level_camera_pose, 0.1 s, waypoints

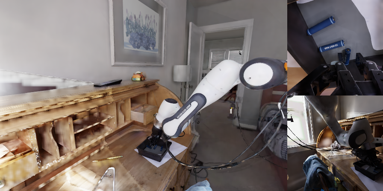R 47 500 817, -28 92 27, -71 -1 -70, 28. Camera 537, 0 21 98, 100 1 0
R512625454472592527429499430028

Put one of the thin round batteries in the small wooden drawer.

R508630457470591529430500429028
